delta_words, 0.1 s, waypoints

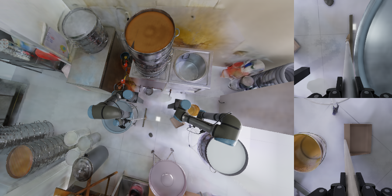R 612 1382 -227, 0 100 -1, -85 0 -52, 19. L -397 1310 -182, 26 96 -5, -95 27 18, 22. Camera 1318, -9 99 13, 100 9 0

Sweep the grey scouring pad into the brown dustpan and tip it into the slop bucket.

R up 22 tipaway 0 close 18 L right 13 up 19 near 4 tipaway 0 close 22
